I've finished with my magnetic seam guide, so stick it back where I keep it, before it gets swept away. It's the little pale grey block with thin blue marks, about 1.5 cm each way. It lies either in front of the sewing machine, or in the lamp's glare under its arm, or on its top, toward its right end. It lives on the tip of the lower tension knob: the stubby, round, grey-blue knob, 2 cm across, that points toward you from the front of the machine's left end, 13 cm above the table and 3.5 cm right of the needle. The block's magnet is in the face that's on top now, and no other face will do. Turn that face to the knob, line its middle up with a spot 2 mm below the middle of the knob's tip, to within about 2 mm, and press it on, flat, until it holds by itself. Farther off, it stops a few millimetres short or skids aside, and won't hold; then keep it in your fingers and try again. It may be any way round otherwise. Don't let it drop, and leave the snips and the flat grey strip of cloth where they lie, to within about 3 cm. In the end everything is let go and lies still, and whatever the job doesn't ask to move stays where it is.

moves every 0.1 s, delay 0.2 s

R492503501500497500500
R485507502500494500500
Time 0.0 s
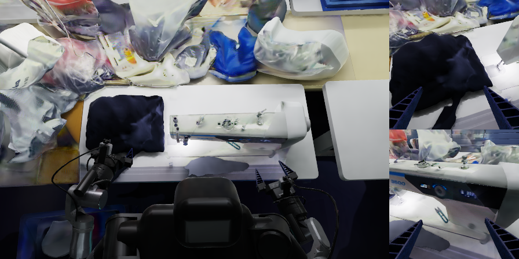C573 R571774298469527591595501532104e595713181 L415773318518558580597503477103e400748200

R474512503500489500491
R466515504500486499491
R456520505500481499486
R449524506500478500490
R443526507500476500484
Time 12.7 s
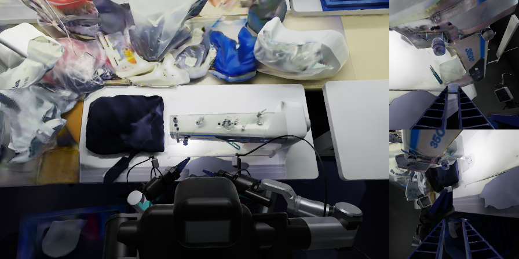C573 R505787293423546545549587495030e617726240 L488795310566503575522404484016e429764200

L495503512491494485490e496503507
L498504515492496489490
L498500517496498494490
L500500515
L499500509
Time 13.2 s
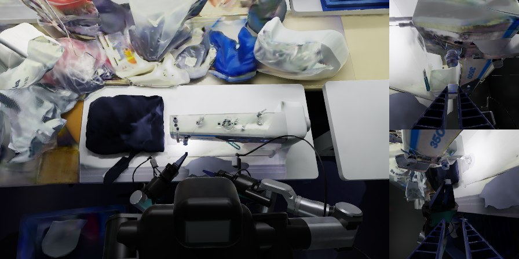C573 R505787293423546545549587495030e617726240 L486796316559500581500400500016e430765202

L499501504e494500504
L499502501e494500502
hold
hold
hold
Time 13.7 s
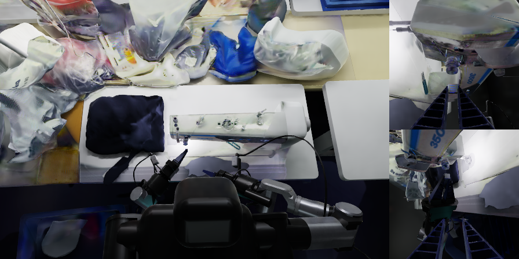C573 R505787293423546545549587495030e617726240 L486796318559500581500400500016e429766205

hold
L496501503
L493501507
L494500508
L497500508
L499501507
L500501506e492501507
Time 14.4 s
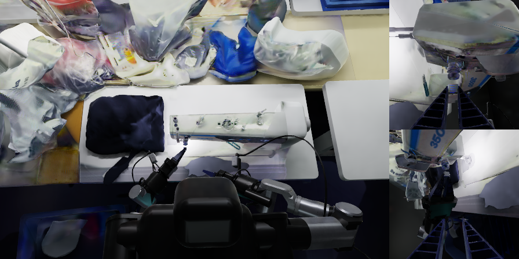C573 R505787293423546545549587495030e617726240 L484796321559500581500400500016e427766208

L499500506e491500507
L499501507
L499501505
L498501503
L498501503
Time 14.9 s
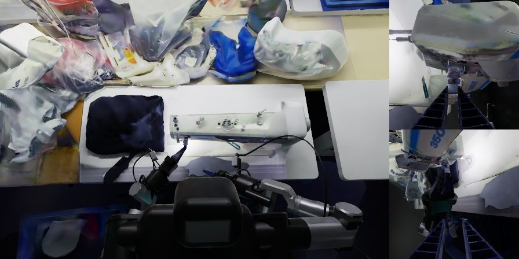C573 R505787293423546545549587495030e617726240 L484796323560500580499400500016e425767210

L498501503
L498501503
L498501503
L498501503
L498501503
L498501503
L498501503
L498501503
L498501503
L498501503
L498501503500499501520
L498501502500499501520
L499499501500499500515
hold
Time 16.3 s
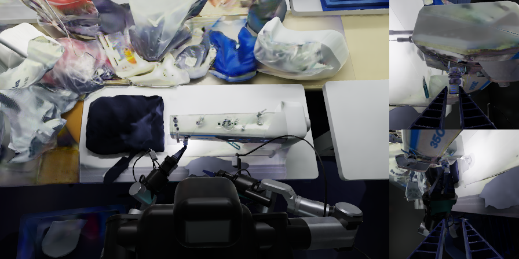C573 R505787293423546545549587495030e617726240 L484797323559501580500400501033e425767210

L497499494
L493499489
L489500481
L486499477
L485500476
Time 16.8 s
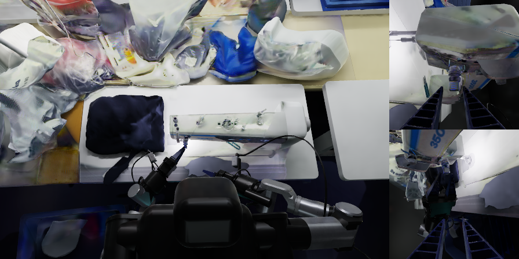C573 R505787293423546545549587495030e617726240 L482797319559500581500400500035e425765207

L486500477
L489500482
L492500487
L496498494
L499499498
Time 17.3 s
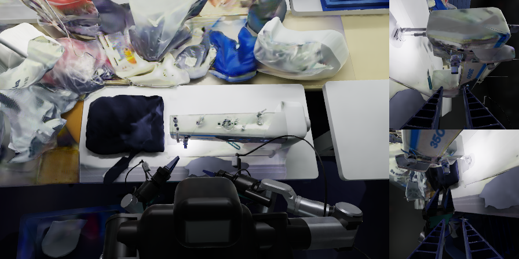C573 R505787293423546545549587495030e617726240 L476797309559500581500400501035e423762199

hold
hold
hold
hold
hold
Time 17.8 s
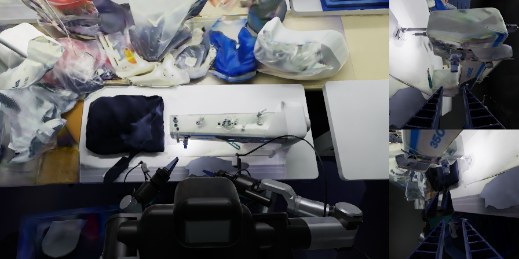C573 R505787293423546545549587495030e617726240 L475797309559500581500400501035e423761198

hold
hold
hold
hold
hold
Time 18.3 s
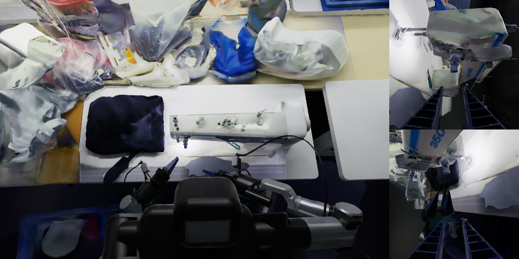C573 R505787293423546545549587495030e617726240 L475797309559500581500400500035e423761198

hold
hold
hold
hold
hold
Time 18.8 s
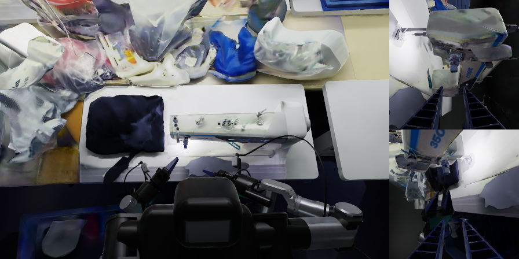C573 R505787293423546545549587495030e617726240 L475797309559500581500400500035e423761198

done
